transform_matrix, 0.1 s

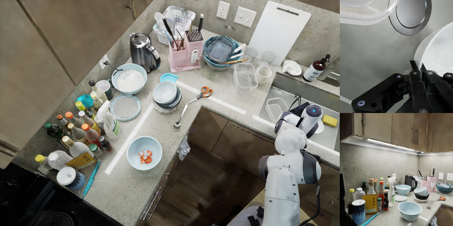R 196 -805 67, -15 -40 -90, -28 -86 43, 5. Camera 317 216 1331, 36 -30 -89, -64 -77 0
matrix: 0.947 -0.281 -0.153 0.196 -0.319 -0.860 -0.397 -0.805 -0.020 0.426 -0.905 0.067; gripper: 0.005

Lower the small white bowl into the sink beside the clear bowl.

matrix: 0.950 -0.279 -0.142 0.197 -0.313 -0.846 -0.430 -0.816 0.000 0.453 -0.891 0.051; gripper: 0.000
